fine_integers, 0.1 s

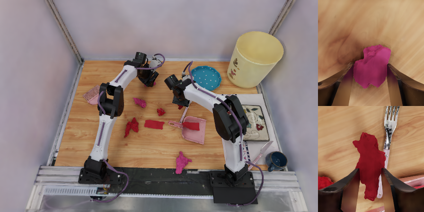R 380 -84 71, 48 -18 -86, -31 -95 3, 34. L 558 102 19, 37 -44 -82, -76 -65 1, 50. Camera -166 12 966, 51 3 -86, 2 -100 -2
38023,-8397,7080,28927,-4447,7832,3442,55807,10188,1908,25156,-11591,7898,4997

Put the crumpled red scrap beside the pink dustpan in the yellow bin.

41599,-13865,17613,28562,-3564,10411,2734,53560,10501,6365,25267,-11752,7405,4291
